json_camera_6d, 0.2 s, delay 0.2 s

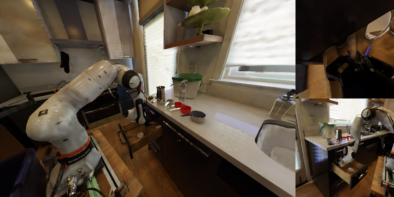R 28 289 970, 65 42 63, 19 71 -67, 31. Camera 379, -7 -91 -41
{"arm": {"position": [0.028, 0.289, 0.970], "rotation": [0.738, -0.557, -0.382, 0.191, 0.715, -0.673], "gripper": 0.031}}

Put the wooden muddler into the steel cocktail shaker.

{"arm": {"position": [-0.052, 0.244, 0.901], "rotation": [0.829, -0.494, -0.263, 0.182, 0.683, -0.708], "gripper": 0.000}}
